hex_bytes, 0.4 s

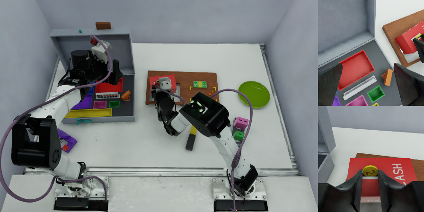R 2 882 614, -12 -6 99, 99 0 12, 25. L -198 769 602, 43 44 79, 89 -6 -45, 88. Camera 976, 0 87 49, 100 0 0

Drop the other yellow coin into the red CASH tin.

8187F47FF80081780BD4C800800800800800800000
